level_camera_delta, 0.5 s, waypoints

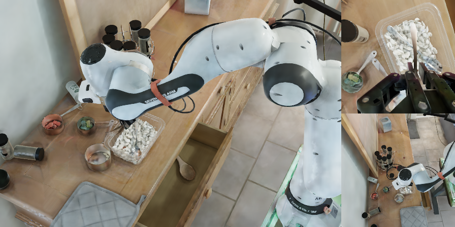R -144 1045 838, 15 98 14, 68 0 -74, 16. Camera 1462, 0 77 64, 100 0 0

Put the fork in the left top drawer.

R627498488497578500484
